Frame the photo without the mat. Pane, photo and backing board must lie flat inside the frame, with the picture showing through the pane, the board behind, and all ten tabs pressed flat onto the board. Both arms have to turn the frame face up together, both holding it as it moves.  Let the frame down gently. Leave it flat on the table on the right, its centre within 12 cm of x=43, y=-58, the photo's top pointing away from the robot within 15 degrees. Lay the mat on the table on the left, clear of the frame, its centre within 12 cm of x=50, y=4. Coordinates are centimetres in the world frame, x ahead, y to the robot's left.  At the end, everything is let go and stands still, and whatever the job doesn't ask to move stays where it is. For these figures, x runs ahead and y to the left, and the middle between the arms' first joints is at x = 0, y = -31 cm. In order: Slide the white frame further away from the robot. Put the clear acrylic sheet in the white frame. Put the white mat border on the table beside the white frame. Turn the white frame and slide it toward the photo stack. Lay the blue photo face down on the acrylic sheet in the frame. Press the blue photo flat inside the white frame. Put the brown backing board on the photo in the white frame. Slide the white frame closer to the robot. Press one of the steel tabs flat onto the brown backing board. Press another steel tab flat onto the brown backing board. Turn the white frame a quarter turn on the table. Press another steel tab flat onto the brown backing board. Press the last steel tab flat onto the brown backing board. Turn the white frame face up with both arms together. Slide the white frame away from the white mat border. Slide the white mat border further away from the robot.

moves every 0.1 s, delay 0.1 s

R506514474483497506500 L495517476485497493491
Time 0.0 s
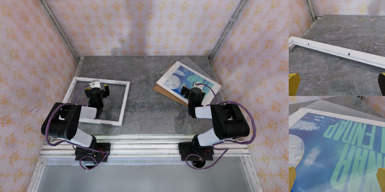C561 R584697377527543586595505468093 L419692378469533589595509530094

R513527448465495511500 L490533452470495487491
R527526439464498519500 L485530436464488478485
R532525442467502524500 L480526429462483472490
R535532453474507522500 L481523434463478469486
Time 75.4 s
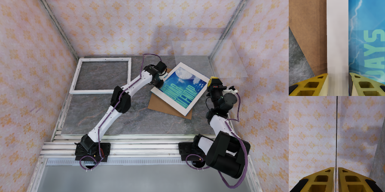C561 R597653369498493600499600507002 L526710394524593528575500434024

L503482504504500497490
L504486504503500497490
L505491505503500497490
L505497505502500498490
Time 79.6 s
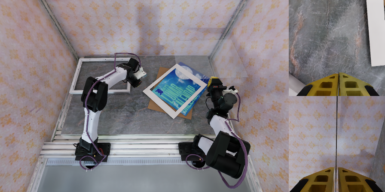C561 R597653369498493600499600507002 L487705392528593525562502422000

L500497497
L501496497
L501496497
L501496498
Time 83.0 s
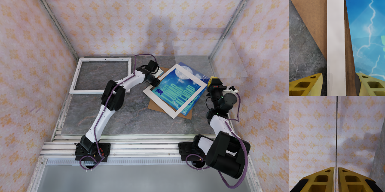C561 R597653369498493600499600507002 L521710402539585536569499428038

hold
L501503502502500500500
L501506505504500499500
L500511504503500499500
L497518500
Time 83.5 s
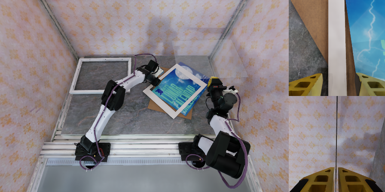C561 R597653369498493600499600507002 L522709403540583538569500428038

L496520496
L496520496
L496518496498500502500
L495520496498500503500
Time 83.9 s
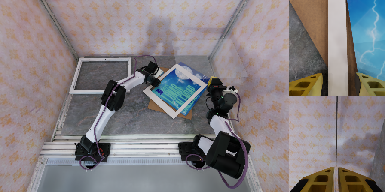C561 R597653369498493600499600507002 L522712404541582539569500428038

L495520495497500503500
L495520494497500503500
L495517494497500503500
L495515495498500503500
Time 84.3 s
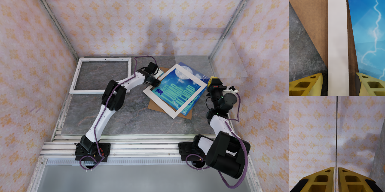C561 R597653369498493600499600507002 L522713404541583539569500428038

L495515495498500503500
L495515495498500503500
L495514495497500502500
L495512495497500502500
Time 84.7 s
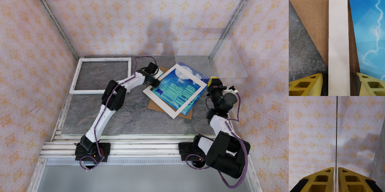C561 R597653369498493600499600507002 L522714404540583540570501428038

L495512494497501502500
L496512493497501503500
L495512493496501503500
L494512492496500503500
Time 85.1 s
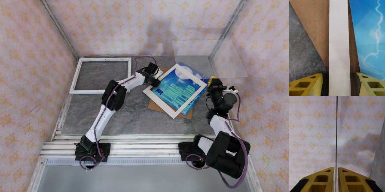C561 R597653369498493600499600507002 L523714404541582541570501428038

L494511493496500503500
L495511492496501503500
L495511492496501503500
L494511492496500503500
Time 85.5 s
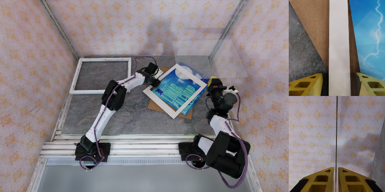C561 R597653369498493600499600507002 L523714404541581541570501428038

L495511492496500503500
L495511492496501503461
L494511492496501503461
L493511494496500504477
L492511494496500504477
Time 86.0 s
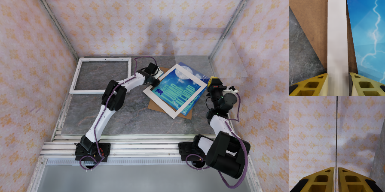C561 R597653369498493600499600507002 L523714404542581540569500428024

L493511494496500504477
L493511494496500504490
L493510495496500504490
L493510495496500504490
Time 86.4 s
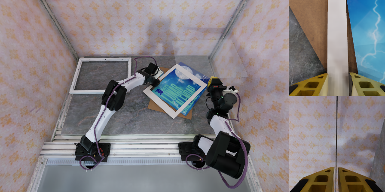C561 R597653369498493600499600507002 L523714404542581540569500428024

L493511495496500504490
L493510495496500504490
L493510495496500504490
L493510495496500504490
L493510495496500504490
L493510495496500504490
L493510495496500504490
L492504492495500505490
L490497490494500505490
L490489490494500505490
L490481490494500505490
L492471493496500504490
L495460497499500502490
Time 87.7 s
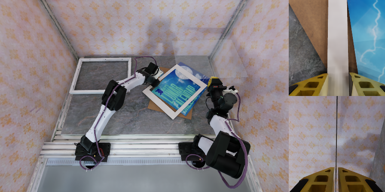C561 R597653369498493600499600507002 L522714402539584537569500428024

L498461501
L499464503
L501466504503500498490
L501467505503500498490
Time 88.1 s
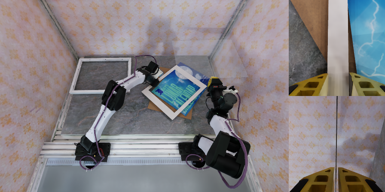C561 R597653369498493600499600507002 L521712401538586535569499428024

L501467505504500498490
L501470505504500498490
L502474506505500497490
L503475506505500497490
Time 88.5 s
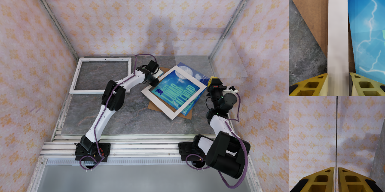C561 R597653369498493600499600507002 L520710400536587533569499428024

L504477507505500496490
L505480507505500496490
L504486507504500497490
L504492505503500498490
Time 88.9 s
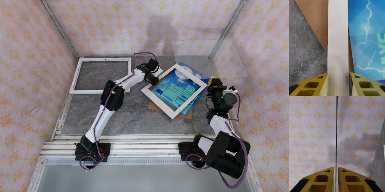C561 R597653369498493600499600507002 L520705401537586536569500428024

L503497504
L503500503
L502501503
L502501502
L502501502
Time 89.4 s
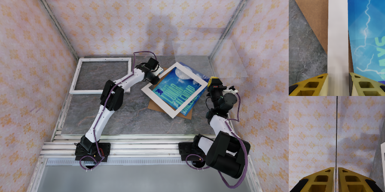C561 R597653369498493600499600507002 L520704402538585537569500428024

L501502501
L501502500
L500503499
L500503499
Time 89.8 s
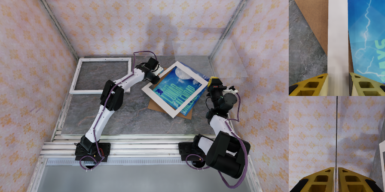C561 R597653369498493600499600507002 L521704402538584538569501428024

L500503499
L500503499
L493500498500503499490
L486497497501507499490
L473496493501509499490
L466491491500510499490
L462487488500512498490
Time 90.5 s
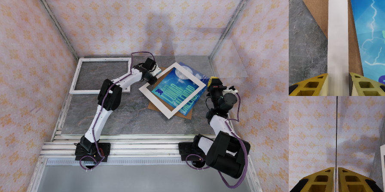C561 R597653369498493600499600507002 L515705402538585537567503426024

L461485486500514497490
L456491481499516497490
L452496479499517497490
L449501476498517497490
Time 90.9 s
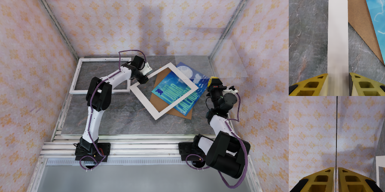C561 R597653369498493600499600507002 L498700400540584535560504420024

L449503475497517497490
L450503473497518497490
L451503472497518497490
L450505467495519498490
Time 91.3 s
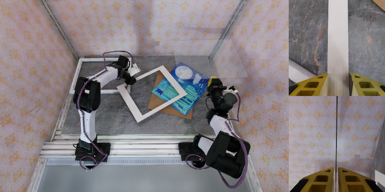C561 R597653369498493600499600507002 L478699398543584532552506415024

L449507463493519498490
L449508458490518500490
L449509455488518501490
L450508454487518502490
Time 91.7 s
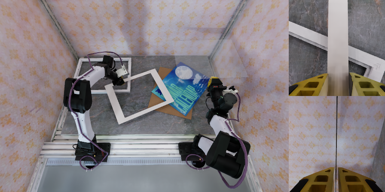C561 R597653369498493600499600507002 L458699396544585528541509409024

L451508453487518503490
L452505454487518503490
L453501457489517502490
L452498460490517502490
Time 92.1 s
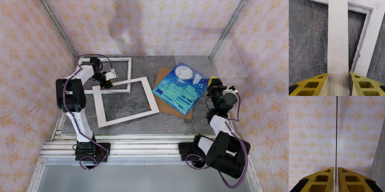C561 R597653369498493600499600507002 L439701389540589519529507405024

L451499461490516503490
L450501461489516504490
L450504461488516504490
L454509462488514504490
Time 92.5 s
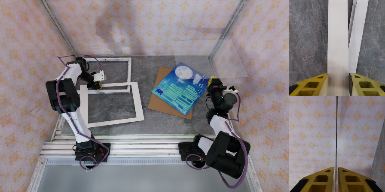C561 R597653369498493600499600507002 L420697385536592517518511402024

L457516463487513504490
L465525465487512503490
L470529468487511502490
L476530469487510500490
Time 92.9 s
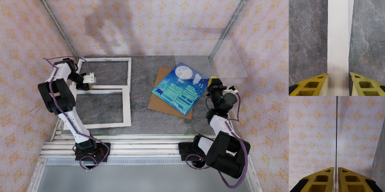C561 R597653369498493600499600507002 L405697381532594515510512401024

L479529471487509500490
L481527473488508499490
L483525475488506499490
L490528478488504498490
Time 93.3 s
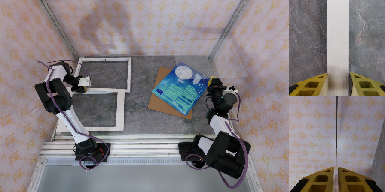C561 R597653369498493600499600507002 L397701379531594513505512401024

L497531481489503498490
L502534482489502497490
L504537483489502497490
L504540481488501497490
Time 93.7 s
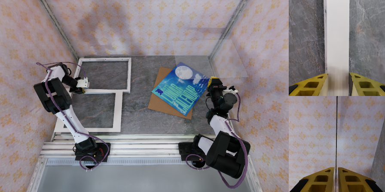C561 R597653369498493600499600507002 L394703378530595512503512401024

L505543479488501497490
L506537478488501497490
L507532476487501497490
L508526475486501496524
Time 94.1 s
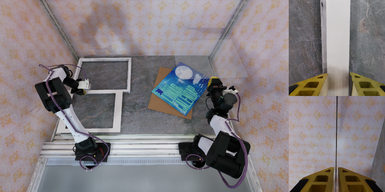C561 R597653369498493600499600507002 L394708379530595512503512401024

L509525472485502496524
L504515470484500496520
L501504470483498496500
L509489482483495506500
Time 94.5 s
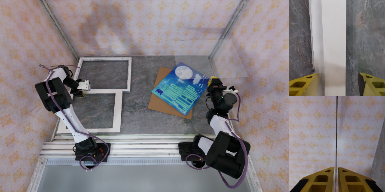C561 R597653369498493600499600507002 L392708378527596510502510401046

L518475496484492517500
L540483506488496519505
L560492512491502517505
L545499500492501510500
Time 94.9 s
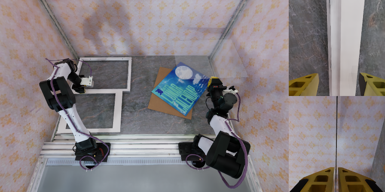C561 R597653369498493600499600507002 L397703383510599507501507400049

L519502493493497505500
L499502487494494502500
L493502486493493501500
L498502486493495500500
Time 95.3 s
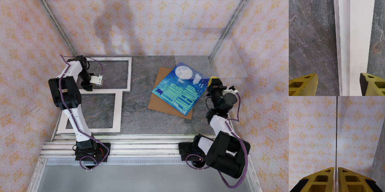C561 R597653369498493600499600507002 L406702386503600506497506400050

L502502486494496499500
L503502486494498499500
L503502487494499498500
L503502488494499498500
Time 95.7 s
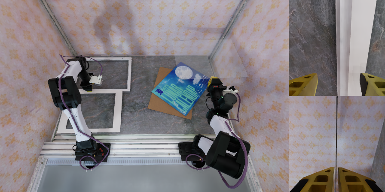C561 R597653369498493600499600507002 L405702385502600505501505400050

L502502490496500499500
L502502494
L501502497
L501502498
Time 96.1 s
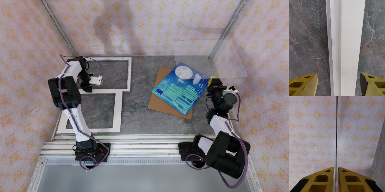C561 R597653369498493600499600507002 L406702383503600501501501400050

L501502498
L501502498
L501502498
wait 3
L500499502
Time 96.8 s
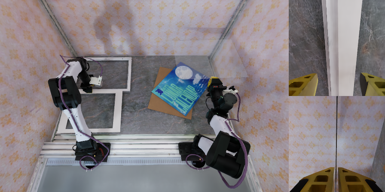C561 R597653369498493600499600507002 L406703382503600500501500400050

L500499502
L501503491494500495500
L502507480487500490500
L501511483489500491500
L500515492493500493500
L503519498496501495500
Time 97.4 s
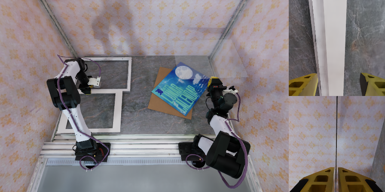C561 R597653369498493600499600507002 L404702378506600495503495400050

L505520499496501495500
L505521499496501495500
L505523499496501496500
L505523496496501496500
L504521494497501496500
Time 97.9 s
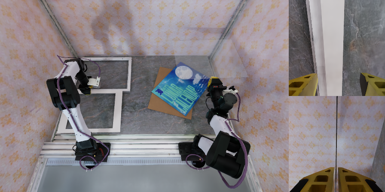C561 R597653369498493600499600507002 L404703378507600494503494400050

L504519493498501496500
L503515494499501496500
L502510496501501497500
L501506497502501497500
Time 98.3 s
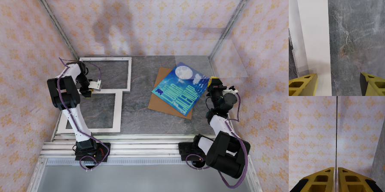C561 R597653369498493600499600507002 L405707374508599490502490401050

L502505494
L502505492
L503504491499500497500
L503503490498500497500
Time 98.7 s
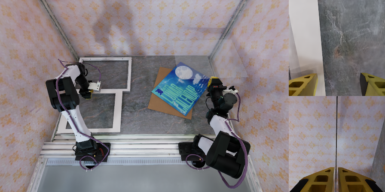C561 R597653369498493600499600507002 L405707371508599490502490401050

L502495501
L501486508500500498500
L501486523505500501500
L501490536509500503500
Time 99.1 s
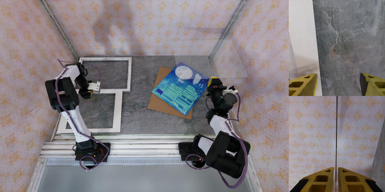C561 R597653369498493600499600507002 L405705372508599491502491400050

L504497536508500504500
L506502537508501504500
L505508529505501503500
L502512520502500502500
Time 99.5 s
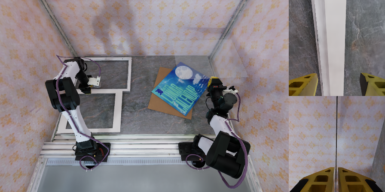C561 R597653369498493600499600507002 L406700379505600500501500400050

L499513514
L498511513
L498510513
L498510513
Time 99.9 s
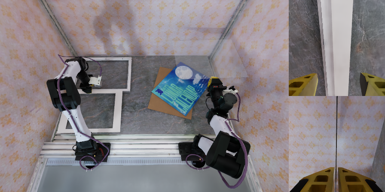C561 R597653369498493600499600507002 L406701381505600500501500400050

L499510510
L500506506
L501501504
L500499503
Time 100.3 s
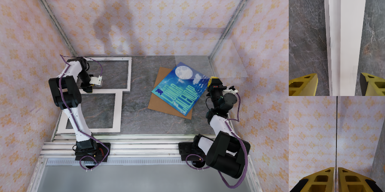C561 R597653369498493600499600507002 L406704383504600500502500400050

hold
hold
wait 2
L499506490502500501500
L497512480503501501500
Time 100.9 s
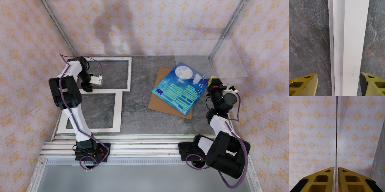C561 R597653369498493600499600507002 L406703384503600501502501400050

L498515478
L498505486502500501500
L498498497504501501500
L498499495
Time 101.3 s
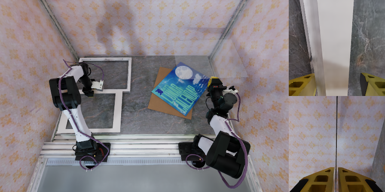C561 R597653369498493600499600507002 L407711379503600499502499400050

L499499493
L499496493
L499493494
L499494494
